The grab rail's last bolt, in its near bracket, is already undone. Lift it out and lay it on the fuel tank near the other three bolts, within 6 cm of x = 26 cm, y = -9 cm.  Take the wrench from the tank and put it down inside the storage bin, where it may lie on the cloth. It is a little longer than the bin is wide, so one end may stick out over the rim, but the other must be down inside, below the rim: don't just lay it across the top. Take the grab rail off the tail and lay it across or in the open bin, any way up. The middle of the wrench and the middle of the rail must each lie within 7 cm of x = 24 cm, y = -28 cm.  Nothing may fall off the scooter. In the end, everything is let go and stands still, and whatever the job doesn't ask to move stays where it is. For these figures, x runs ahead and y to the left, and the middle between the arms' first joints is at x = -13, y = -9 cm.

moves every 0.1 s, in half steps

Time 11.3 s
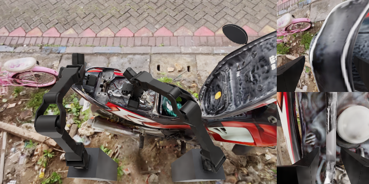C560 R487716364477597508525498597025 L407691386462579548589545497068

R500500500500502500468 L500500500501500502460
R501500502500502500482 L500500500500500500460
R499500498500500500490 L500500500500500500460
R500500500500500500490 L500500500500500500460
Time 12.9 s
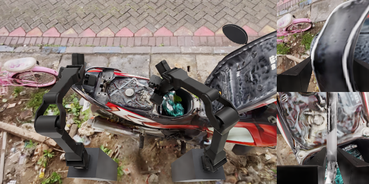C560 R520701365471594519548497588011 L407691386462578549589545497048

R631508506507526512490
R628512505507526512490
R627518504508524511490
R605538505507520510490 L501494502
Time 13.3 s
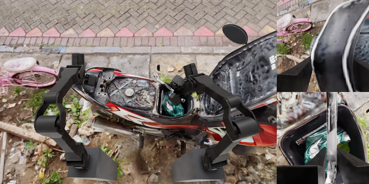C560 R549705367467589531565497576011 L407691386462579549589545497048

R584556503506516508490 L500490500
R548574502504508505490 L500480503
R524588499502504503490 L498472501
R503588500 L500460503
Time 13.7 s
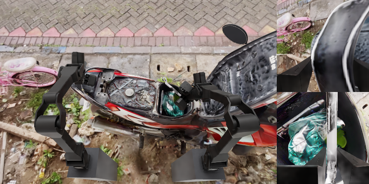C560 R558720367466587535569498572011 L407689385462580547589546495047

R500584500 L501450504
R500564500 L498448504
R498546501 L498454504
R498532501 L498466504
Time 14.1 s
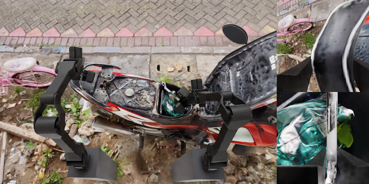C560 R558731367466587535569498572011 L407681385462580547589546495047

R500528500 L500476503
R498514501 L500484503
R497504500 L500490503
L500490503
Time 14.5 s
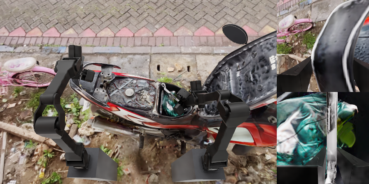C560 R558735367466587535569498572011 L407679386462580547589546495047

L498492501
L500492503
L500494503
L500494503
L498494501
hold
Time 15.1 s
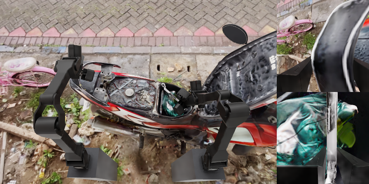C560 R558734367466587535569498572011 L407679386462579548589546496047

hold
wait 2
R503500500497500500517
R500500500500500500517
R502500499500500500516
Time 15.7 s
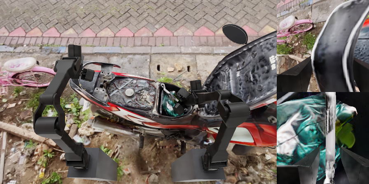C560 R558734367466587535569498572029 L407678386462579548589546496047

hold
hold
hold
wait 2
L509502498
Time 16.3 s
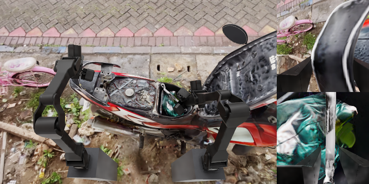C560 R558734367466587535569498572026 L407678386462579548589546496047

L518506497
R502490499 L538508497498502497490
R502476499 L554512495498504494490
R505446494 L582518494497506492490
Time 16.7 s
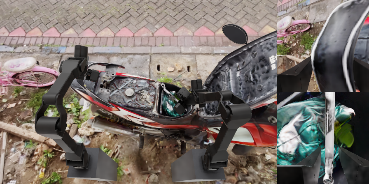C560 R558731366466587535569498572026 L416680385464580548590544494047

R509424488 L598522492496508491490
R505396476501506502500 L610524491497508490490
R501384464502510503500 L617524491497508490490
R494382448504518505500 L622524490496508488490
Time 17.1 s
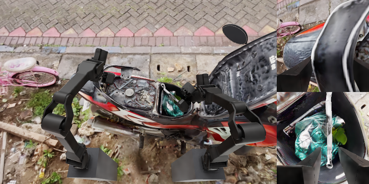C560 R559710361466586538572498569026 L438684383472583548592537489047

R488390437505522506500 L620524491496508488490
R485394432506526508500 L617524491496508488490
R486394431506526508500 L620524491497508490490
R486392431506526505500 L622524490497508490490
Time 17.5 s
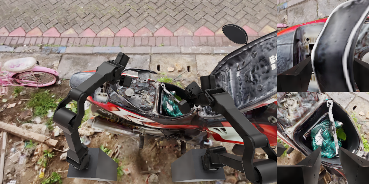C560 R556688348469583547583499556026 L462689381481586548594531483047

R485392432505526506500 L622524490496508488490
R487404442505522506500 L617524491496506488490
R491418450505520506500 L618522492496508488490
R492444466505514504500 L620526491497508490490
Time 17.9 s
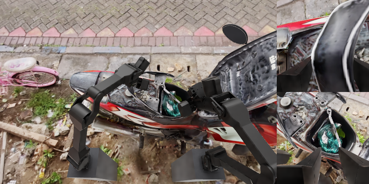C560 R553669337474580554590500543026 L486694379489588546595523478047

R496466478501510502500 L622528490497508490490
R500486490 L607530491497506490490
R500494497 L593530491497506492490
L580536494498504494490
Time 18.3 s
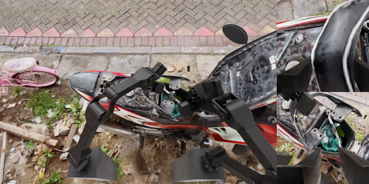C560 R553666335475580555591501541026 L507701377497589545595517473047

L576540492498504494490
L563550491
L554556493
L539552496
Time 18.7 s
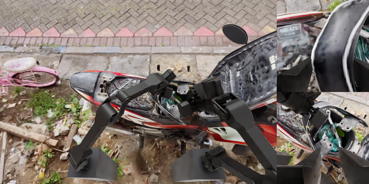C560 R553666335475580555591501541026 L518712375499590544595515472047

L526542498
L513530501
L507526500
L504522499
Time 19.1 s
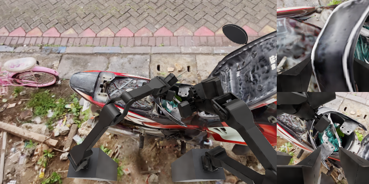C560 R553666335475580555591501541026 L521718375499590544595515472047

L500522500
L500514500
L499506498
L499506498
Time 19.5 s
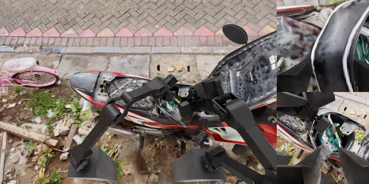C560 R553666335475580555591501541026 L521719375499590544595515472047

L500506500
L499506498
L500506500
L499506498
L499504498
L499506498500500500527
L500506500500500500527
L497506500498500501526
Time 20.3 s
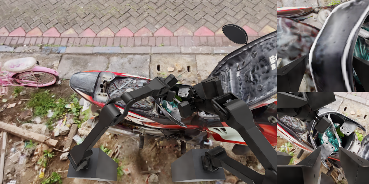C560 R553666335475580555591501541026 L522719375500589545595514472072

L497502500498500501506
L498502497
hold
hold
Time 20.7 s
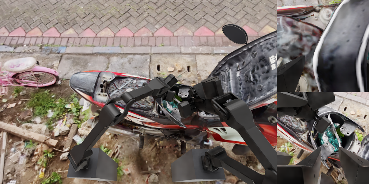C560 R553666335475580555591501541026 L521719375500589545595514472074

hold
hold
L501490494
L501476487
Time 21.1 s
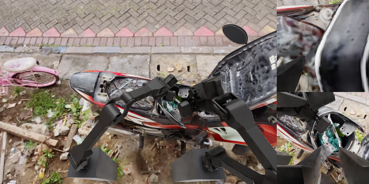C560 R553666335475580555591501541026 L521718374500590544595514472074

L498450474500496497500
L494432465499494496500
L472416461497488492500
L453408463493484490500
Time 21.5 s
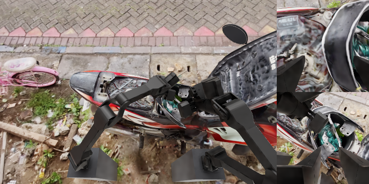C560 R553666335475580555591501541026 L519703368501590544597510477074

L441412467492484489500
L437416472493484488500
L455444479496490491500
L472464486496494495500
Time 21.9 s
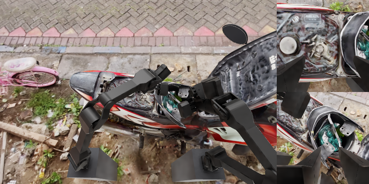C560 R553666335475580555591501541026 L508688363503591540599503487074

L488486494
L496496498
hold
hold
